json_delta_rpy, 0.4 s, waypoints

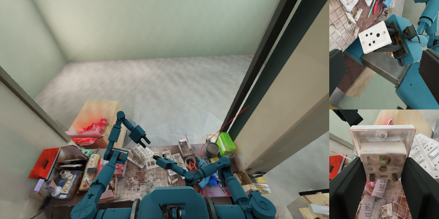R 404 102 234, 58 75 -32, 31 -57 -76, 31. L 485 176 294, -59 -68 -44, 0 -54 84, 67. Camera -60 22 1265, 69 0 -73, -2 -100 -2

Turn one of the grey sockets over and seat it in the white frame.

{"right": {"position": {"x": 12.3, "y": 3.9, "z": 42.9}, "rotation": {"roll": -11.8, "pitch": -29.2, "yaw": 8.9}, "grip": 0.29}, "left": {"position": {"x": -10.7, "y": -13.4, "z": 6.2}, "rotation": {"roll": -5.6, "pitch": 2.7, "yaw": -0.5}}}
